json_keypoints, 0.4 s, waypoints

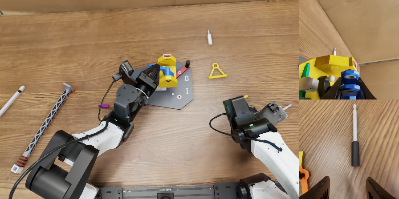R 225 -310 78, 34 -57 -75, -89 -46 -4, 41. L 392 23 166, 85 -49 -17, -1 -34 94, 16. Camera 34 27 900, 33 2 -94, -4 -100 -4
{"right": {"points": [184.4, -241.7, 168.1, 251.7, -296.2, 79.6, 197.9, -324.3, 76.9]}, "left": {"points": [289.2, 82.3, 186.5, 391.5, 17.0, 182.7, 391.7, 29.2, 148.9]}}

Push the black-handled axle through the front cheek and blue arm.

{"right": {"points": [183.6, -249.9, 155.7, 248.4, -307.9, 67.5, 194.0, -335.9, 67.2]}, "left": {"points": [289.2, 82.3, 186.3, 391.5, 19.8, 175.0, 391.6, 26.5, 156.2]}}
